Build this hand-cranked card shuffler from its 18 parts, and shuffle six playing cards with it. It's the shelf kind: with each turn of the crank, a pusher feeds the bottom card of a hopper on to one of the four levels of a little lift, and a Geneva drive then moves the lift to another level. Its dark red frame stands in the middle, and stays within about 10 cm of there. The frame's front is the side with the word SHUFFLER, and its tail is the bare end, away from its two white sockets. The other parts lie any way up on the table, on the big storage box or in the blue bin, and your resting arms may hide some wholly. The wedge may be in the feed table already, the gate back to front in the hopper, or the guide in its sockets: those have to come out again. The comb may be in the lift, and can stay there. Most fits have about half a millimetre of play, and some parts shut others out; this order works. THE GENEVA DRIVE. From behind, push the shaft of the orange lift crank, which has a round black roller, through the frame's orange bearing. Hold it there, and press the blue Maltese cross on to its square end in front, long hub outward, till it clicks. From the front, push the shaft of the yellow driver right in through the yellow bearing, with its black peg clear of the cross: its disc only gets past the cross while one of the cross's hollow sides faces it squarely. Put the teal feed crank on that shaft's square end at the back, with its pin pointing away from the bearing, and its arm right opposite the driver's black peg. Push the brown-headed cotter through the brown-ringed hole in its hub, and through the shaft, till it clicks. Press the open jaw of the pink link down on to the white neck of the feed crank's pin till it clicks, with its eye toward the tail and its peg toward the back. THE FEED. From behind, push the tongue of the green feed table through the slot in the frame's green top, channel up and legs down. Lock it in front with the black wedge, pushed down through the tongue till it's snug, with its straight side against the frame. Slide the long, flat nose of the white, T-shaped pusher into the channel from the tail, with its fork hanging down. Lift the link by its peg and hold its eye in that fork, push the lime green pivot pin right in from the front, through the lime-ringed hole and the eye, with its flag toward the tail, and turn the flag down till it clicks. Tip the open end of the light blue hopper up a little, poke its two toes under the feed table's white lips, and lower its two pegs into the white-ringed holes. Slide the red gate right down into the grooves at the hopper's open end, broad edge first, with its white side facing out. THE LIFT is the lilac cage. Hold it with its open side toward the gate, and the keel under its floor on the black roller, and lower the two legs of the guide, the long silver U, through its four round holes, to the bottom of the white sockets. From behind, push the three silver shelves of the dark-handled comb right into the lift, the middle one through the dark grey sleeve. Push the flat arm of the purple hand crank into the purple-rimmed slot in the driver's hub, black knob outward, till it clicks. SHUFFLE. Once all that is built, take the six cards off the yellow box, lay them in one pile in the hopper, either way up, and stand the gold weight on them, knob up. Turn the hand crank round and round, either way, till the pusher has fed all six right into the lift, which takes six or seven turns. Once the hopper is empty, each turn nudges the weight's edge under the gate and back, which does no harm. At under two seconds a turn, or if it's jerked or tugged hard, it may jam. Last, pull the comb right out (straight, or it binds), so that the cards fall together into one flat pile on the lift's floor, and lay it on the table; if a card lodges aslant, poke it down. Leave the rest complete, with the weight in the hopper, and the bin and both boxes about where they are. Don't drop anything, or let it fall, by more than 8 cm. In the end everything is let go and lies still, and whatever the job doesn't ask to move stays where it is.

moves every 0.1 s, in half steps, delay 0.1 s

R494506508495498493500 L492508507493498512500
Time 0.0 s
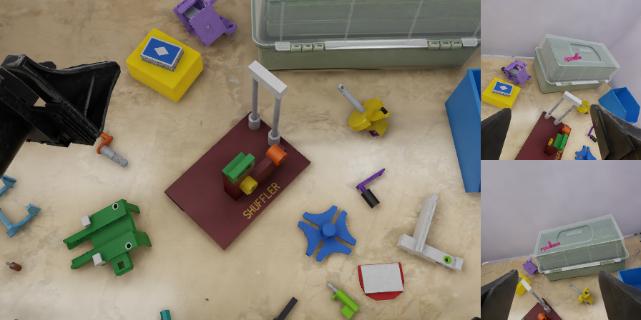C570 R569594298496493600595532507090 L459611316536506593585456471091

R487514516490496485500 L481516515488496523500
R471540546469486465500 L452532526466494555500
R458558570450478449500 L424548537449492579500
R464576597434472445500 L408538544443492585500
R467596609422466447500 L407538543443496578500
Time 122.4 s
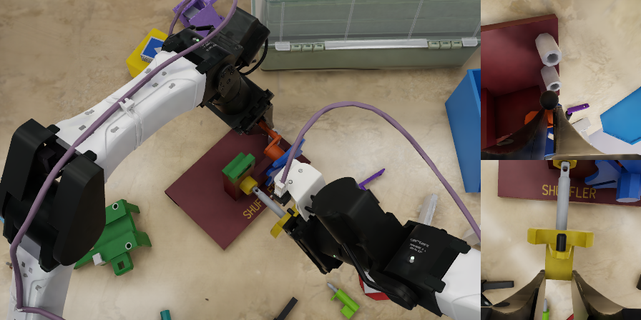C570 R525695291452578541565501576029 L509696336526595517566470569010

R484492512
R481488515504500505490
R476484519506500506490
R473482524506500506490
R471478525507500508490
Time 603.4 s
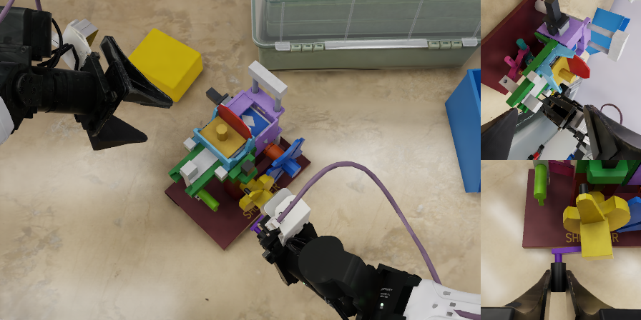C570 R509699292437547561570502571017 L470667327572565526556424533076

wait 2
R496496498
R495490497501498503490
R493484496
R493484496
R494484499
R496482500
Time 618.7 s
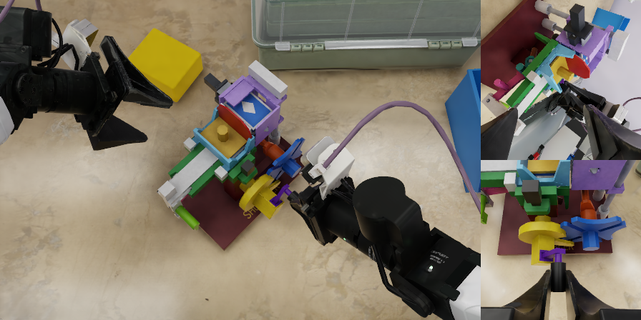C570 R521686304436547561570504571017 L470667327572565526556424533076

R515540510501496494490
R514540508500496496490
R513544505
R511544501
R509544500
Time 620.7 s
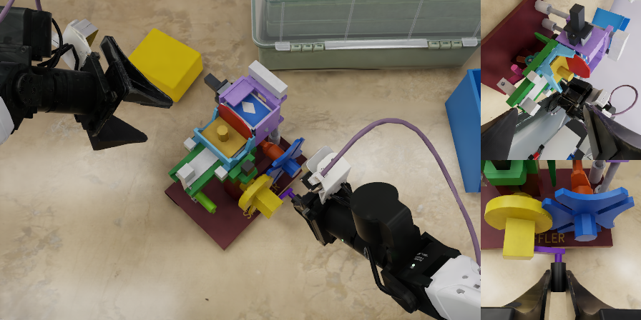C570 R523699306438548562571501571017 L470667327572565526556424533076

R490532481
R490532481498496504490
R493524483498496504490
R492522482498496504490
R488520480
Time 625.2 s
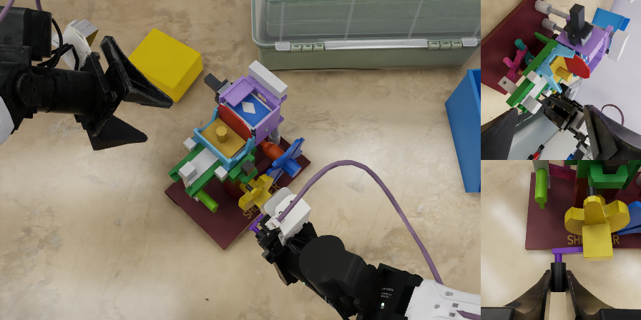C570 R509698292436547561570503572017 L470667327572565526556424533076

R496476500
R496478500
R496484500
R497484501
R501482503
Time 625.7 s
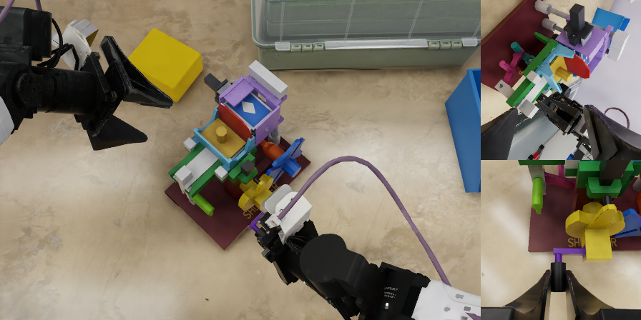C570 R509694291436546561570503571017 L470667327572565526556424533076

R502478505
R502476505502500501490
R503478506
R502478508
R502484508
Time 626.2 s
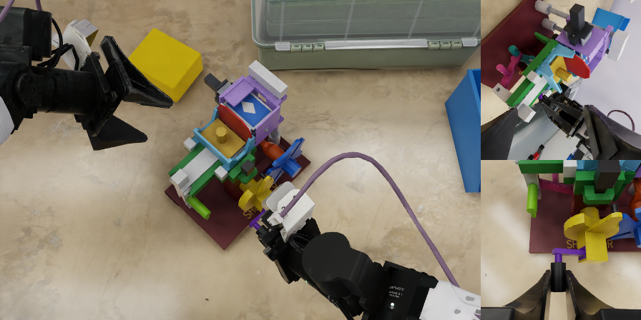C570 R509691292436546562570503571017 L470667327572565526556424533076

R502484508
R504484509
R508482511501496498490
R509482514
R509484514
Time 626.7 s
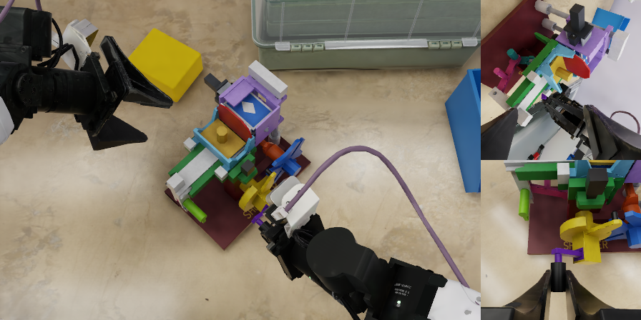C570 R510688293436546562571503570017 L470667327572565526556424533076

R510486512
R506488510504496497490
R508490511504496497490
R510492512502494496490
R512492516502494496490
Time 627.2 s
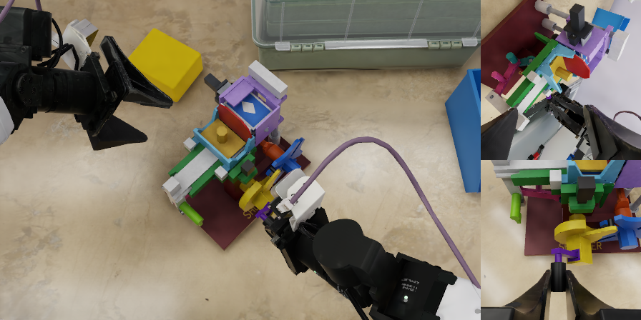C570 R512686294437546562571503570017 L470667327572565526556424533076

R514490516502494496490
R514492516502494496490
R513494514502494496490
R515496515502494496490
R515500515503494495490
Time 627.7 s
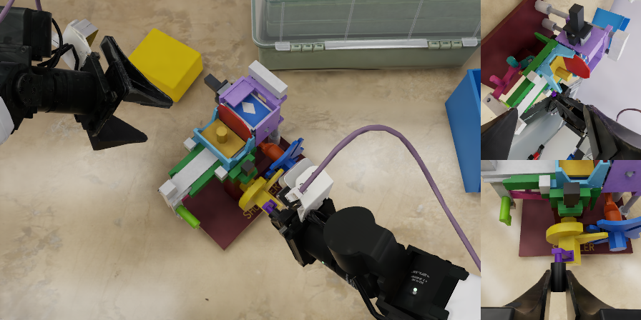C570 R514685296436546562571504570017 L470667327572565526556424533076

R515502515503494495490
R515502515503494495490
R513502514500494496490
R513504514500494496490
R509504509500494496490
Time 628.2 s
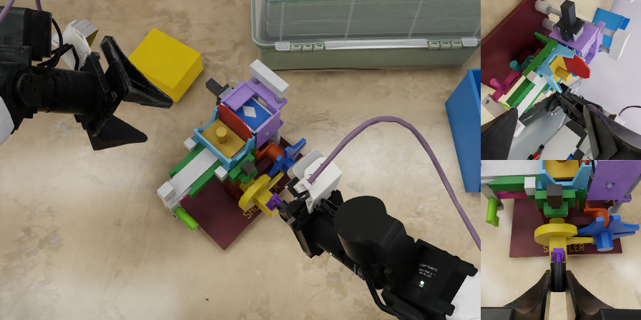C570 R517684300438546563572503569017 L470667327572565526556424533076

R507506508502492496490
R509508509501492498490
R512510511501494498490
R512512511501494498490
R512514511502494496490
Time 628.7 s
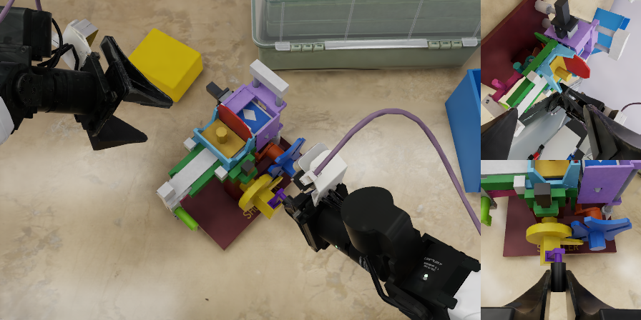C570 R519685301438547562572503569017 L470667327572565526556424533076

R514516512502494496490
R514516512502494496490
R514522512502496496490
R516526513
R516530513503496495490
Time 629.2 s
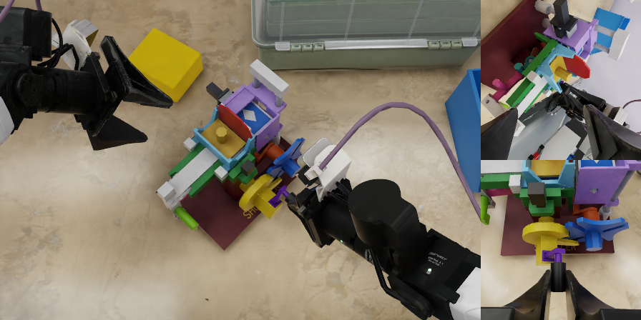C570 R520685303436547561571504571017 L470667327572565526556424533076

R516532513503496495490
R516534513502496496490
R517536511
R516534508
R512536507502496496490
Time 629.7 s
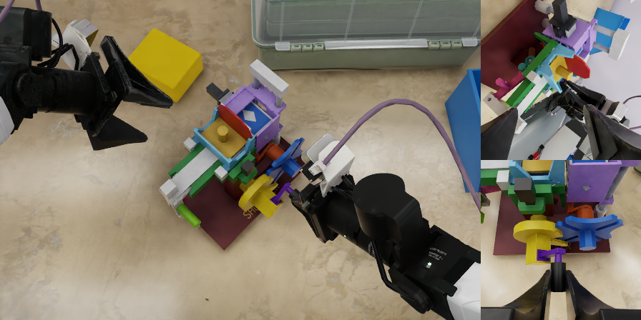C570 R522687305437548561571504571017 L470667327572565526556424533076

R513538505503496495490
R513542505503496495490
R512542504
R510544503
R508542502
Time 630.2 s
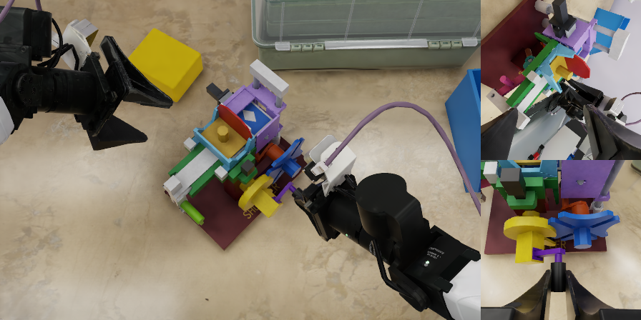C570 R523690306437548562571502570016 L470667327572565526556424533076

R507536499
R504534497
R503534495499494502490
R501538494499494502490
R499538493499494502490
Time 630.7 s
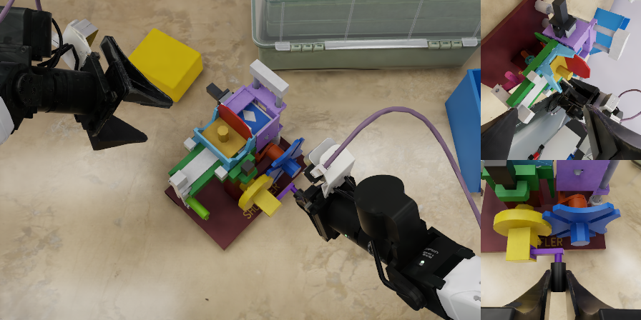C570 R524694307438548562571501570016 L470667327572565526556424533076

R499536493499494502490
R498536490499494502490
R500528491499494502490
R497528489499494502490
R497528489
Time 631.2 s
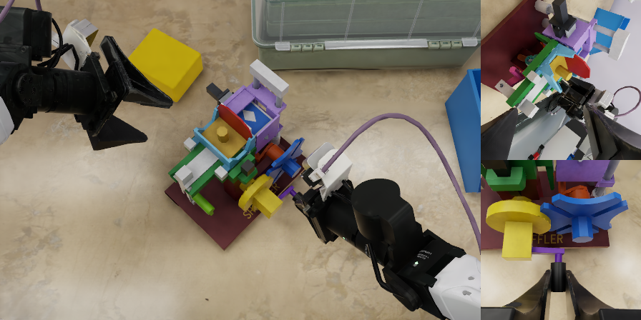C570 R524697307438549562571502570016 L470667327572565526556424533076

R495532488
R494532486
R492530485
R492528485
R494524486
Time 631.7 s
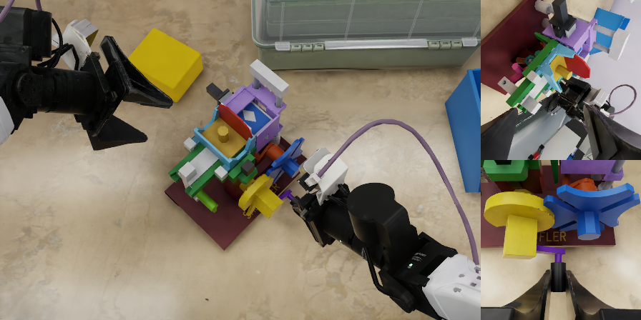C570 R523701306438549561570501571017 L470667327572565526556424533076

R492522485
R491520484500496504490
R488522480500496504490
R487522482500496504490
R486520479500496504490
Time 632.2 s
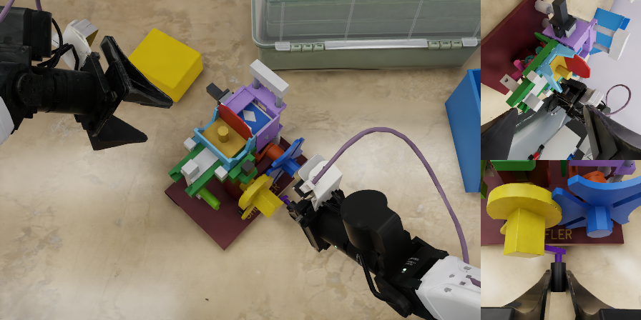C570 R522703304438549561570501571017 L470667327572565526556424533076

R487518482499498506490
R491514484501498507490
R490512485501498507490
R489510483502498505490
R485510481
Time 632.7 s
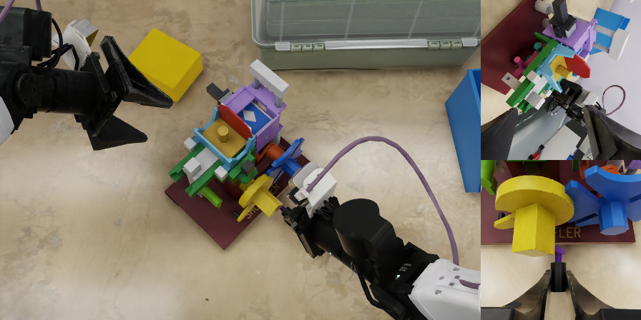C570 R520705303437549561570502571017 L470667327572565526556424533076

R484508480500496504490
R484508480501496507490
R484506480501498507490
R486506484501498507490
R488502484502498505490
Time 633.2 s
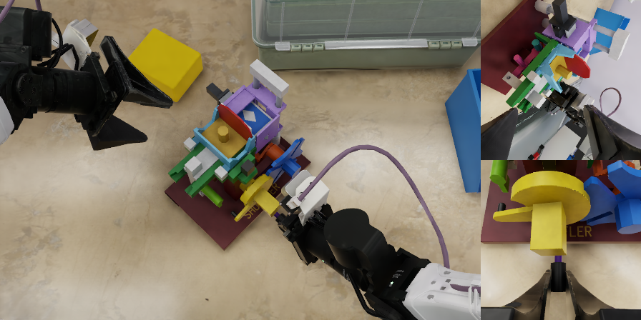C570 R517706300437549560570501572017 L470667327572565526556424533076

R487500486502498505490
R486498484502498505490
R484496483502498505490
R485496485502498505490
R484494487502498505490
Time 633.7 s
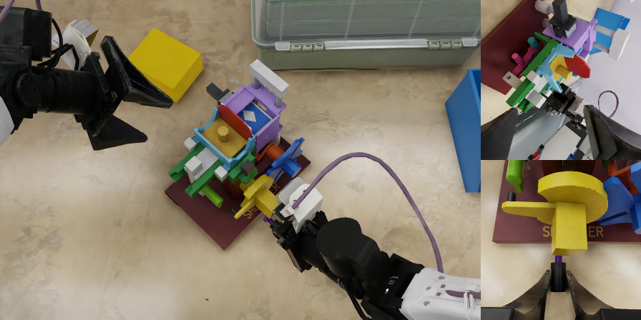C570 R515706297436548560569502572017 L470667327572565526556424533076

R488496489
R486492488
R486490488
R484486487
R482484486
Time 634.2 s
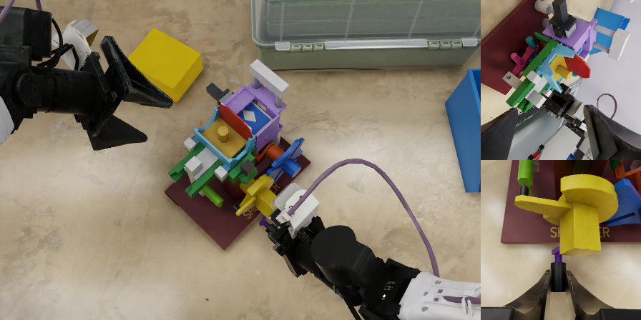C570 R513705296436547561569502572017 L470667327572565526556424533076

R483484489
R483484489500500504490
R487486491
R487484491
R488480493
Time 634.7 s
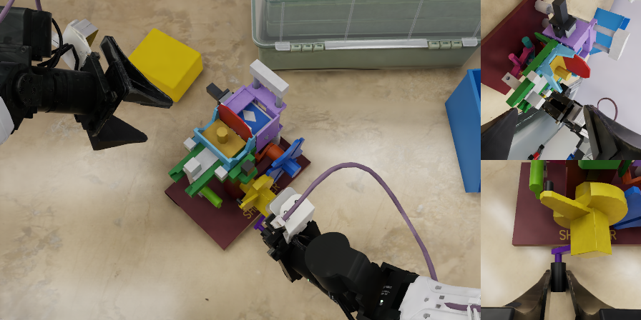C570 R511703294436547561570502572017 L470667327572565526556424533076

R489478492
R489478492
R488476493
R488478493
R490482497
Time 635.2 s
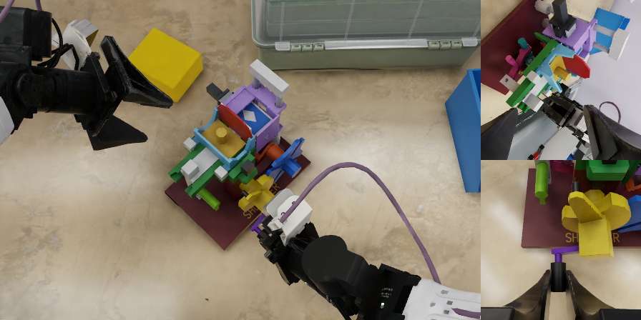C570 R509700292436547561569502572017 L470667327572565526556424533076

R492480498
R493478496
R493474496
R495474497
R496476500
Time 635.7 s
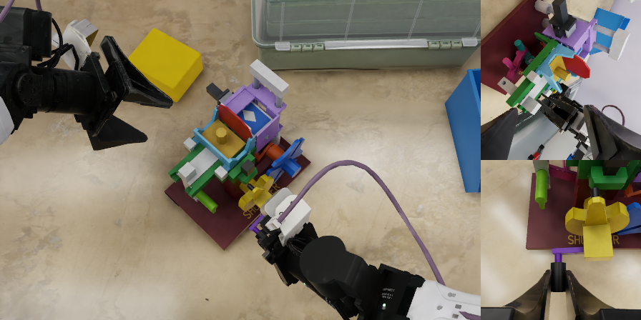C570 R509697291435547561569503572017 L470667327572565526556424533076

R498480499500500500490
R500480500
R500486500
R500490500
R498496499
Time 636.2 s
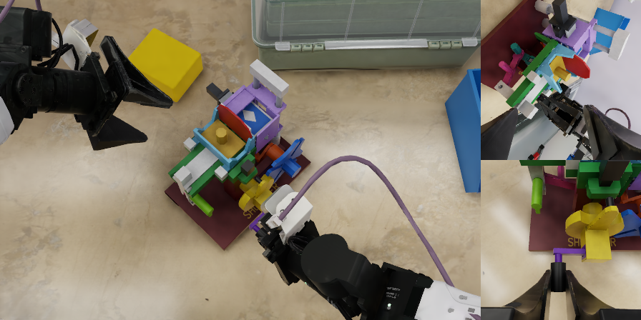C570 R509694291435546561569503572017 L470667327572565526556424533076

hold
hold
R498500499500500500520 L502502510502498496500
R498500499500500500520 L503506520505496496500
R498500499500500500518 L509514555515490490500
L515526587525484484500
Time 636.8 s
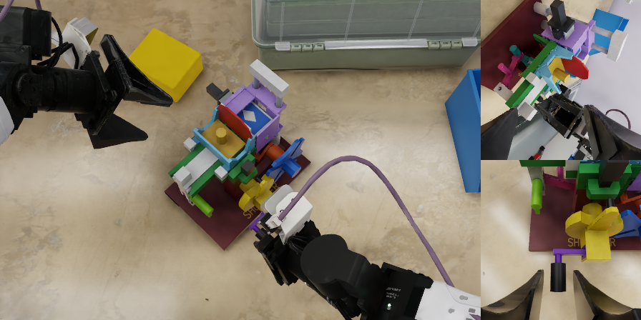C570 R509694291436546561570502572035 L470667328572564528556423532076

R515488490497500494500 L521538618533478472500
R528476481493500487500 L526540638542476464500
R529448484491498486500 L525534627545476458500
R524432493492498485500 L525520611548478457500
R518426526489494478500 L522506578546482456462
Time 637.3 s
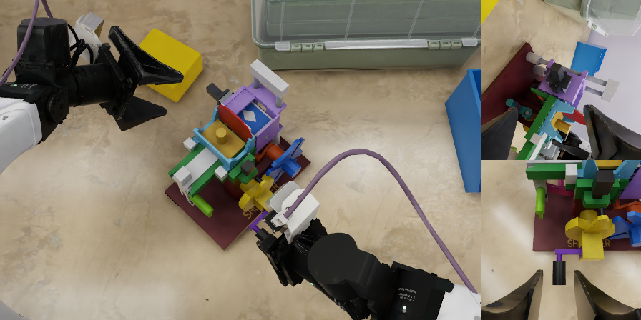C570 R510684290435546561570503572035 L473680346575549545540413528076

R515424553486490472500 L522496557543486457462
R523438596482490470534 L518484534542492459473
R527458619482488470534 L515476519540494460500
R538510611478488473525 L518470500538498463500
R544544596476488476500 L518468487535498464500
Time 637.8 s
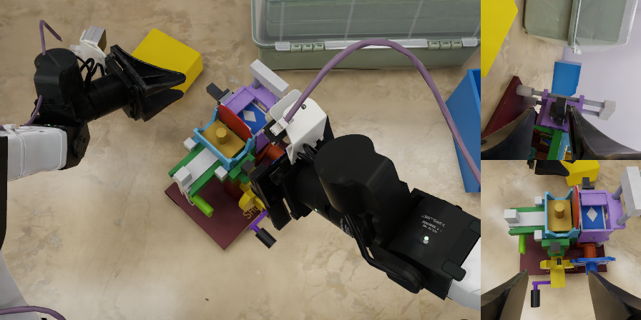C570 R512662309441551562573502568069 L475687353578524558518403516038

R532558555480488482500 L523476478528500469500
R521554529484486487500 L528486472523502474500
R505536507490486493500 L530486478518502480500
R498520499496486495500 L529484484515502485500
R497516501497490496500 L520482492512500490500
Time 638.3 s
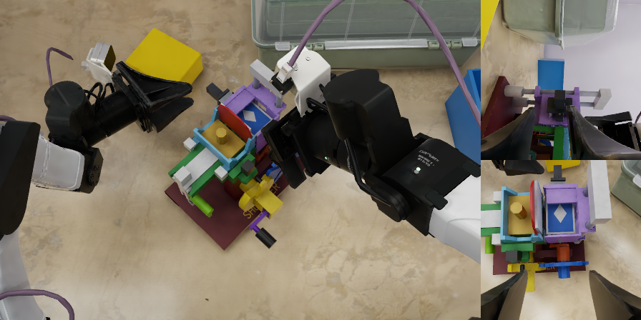C570 R517668320445561557573502569070 L479688350580507559504400508038

R499514502497492496500 L510482498510498494500
R501514503497494496500 L504490500507496495500
R501514503497494496500 L502496501505496496500
R501514503496494498500 L502498501504496497500
R502510501
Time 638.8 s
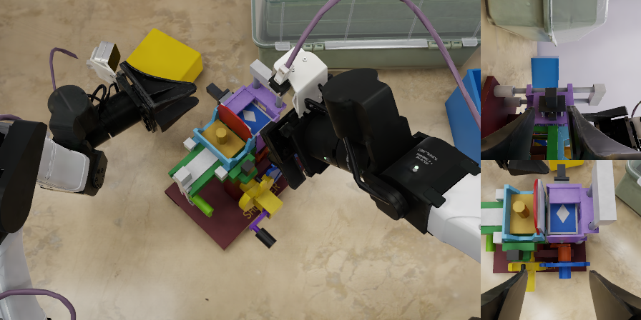C570 R517669320444562555571502570070 L481686349581503558501400504038

R502504501
hold
hold
hold
hold
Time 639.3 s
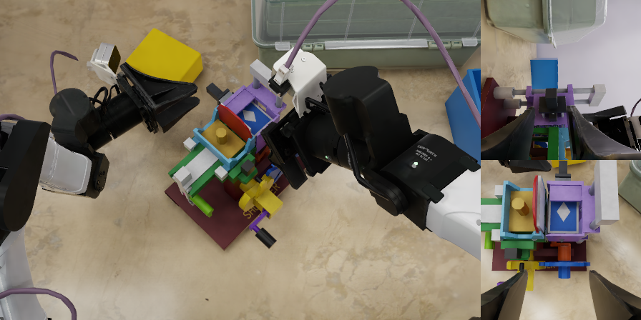C570 R517669320443563553569502572070 L481686349580502559500400503038

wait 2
L508500506
L514498512501498503500
L526498516
L531498519
L530498520
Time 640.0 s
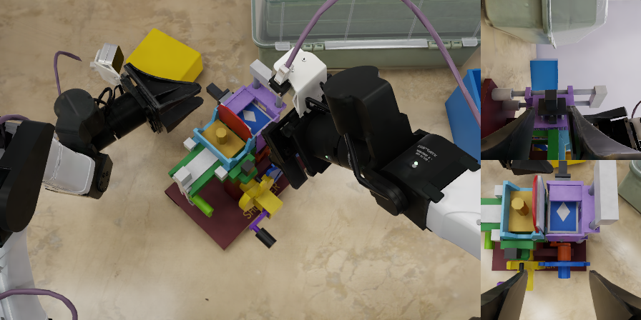C570 R517669320443563553570503572070 L484686349580502560500400503038

L524502519
L517504518
L516502517
L518500517
L513500514
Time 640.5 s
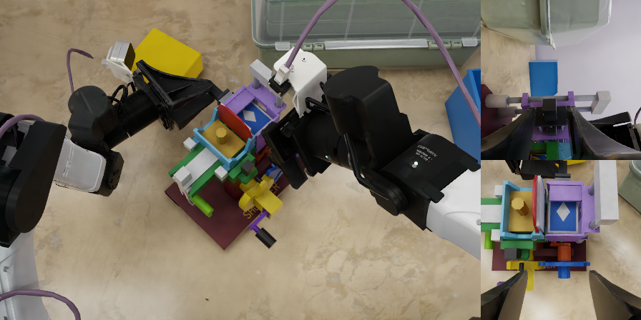C570 R517669320443563553570503572070 L488686350580501560500400503038

L511502508
L509504505
L506504506
L504504505
L502504505
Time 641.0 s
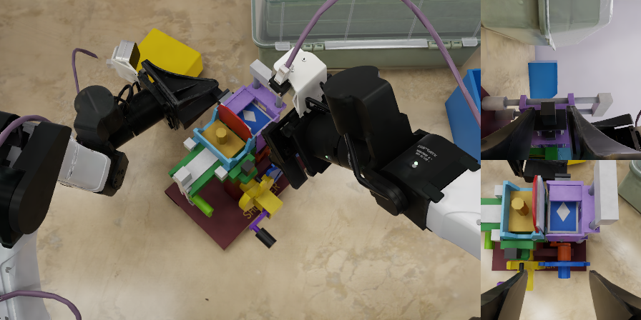C570 R517669320443563553570503572070 L490685350580501560500400503038

L502504505
L502504505
L502504505
L502504505
L502502505
L502500505
L501496503
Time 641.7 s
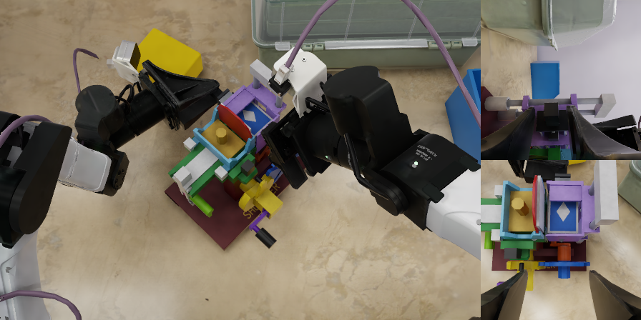C570 R517669320443563553570503572070 L490686351580503560501400503038

hold
hold
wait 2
L500498500501502498495
L500498500499502497495
L500498500499502497494
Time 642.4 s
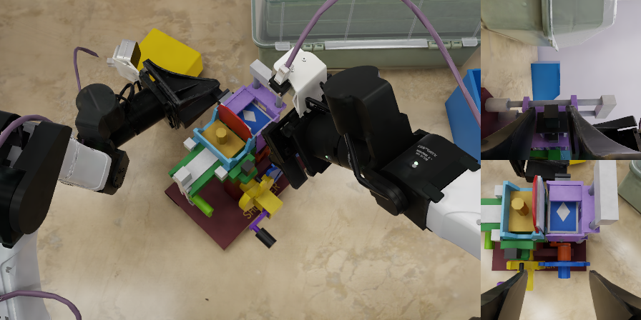C570 R517669320443563553570503572070 L490686351580503560502400502035

L500498500499500497494
L498498499499500497494
L500498500501500498494
L500498500501500498494
L500496500501500498494
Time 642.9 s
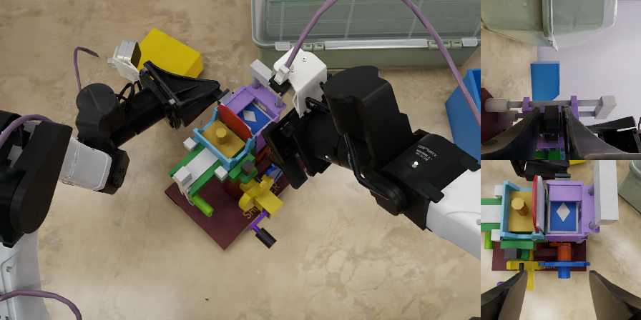C570 R517669320443563553570503572070 L490687351580503560501400503026

L500494500503500499494
L500494500503500499494
L500496500502500501494
L499496502502500501494
L500498500500500500494
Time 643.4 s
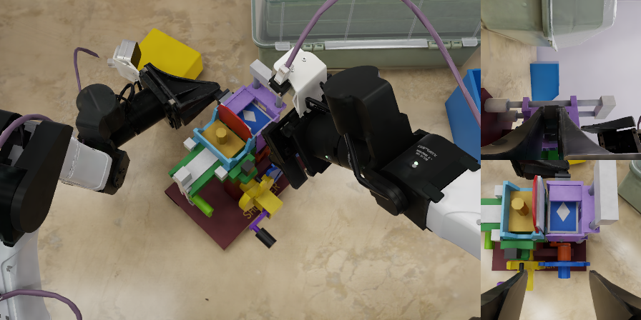C570 R517669320443563553570503572070 L490686351580502560501400503016

L500498500500500500495
L498498499500500500495
L498498499500500500495
L500498500500500500507
hold
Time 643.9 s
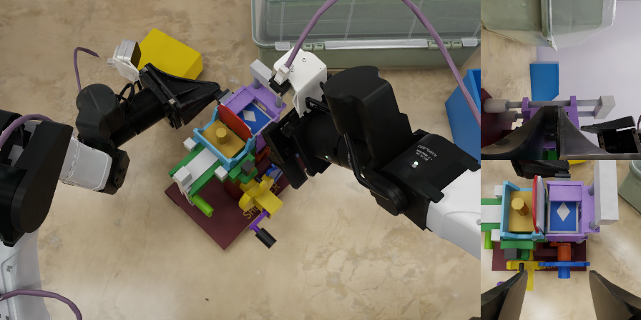C570 R517669320443563553570503572070 L490686351580502560501400503014

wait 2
L496500503
L495500504
L491498509500498500500
L489498512500496500500
L489498512
L484498517
L481498519
L481498519
L477500522
L475500525
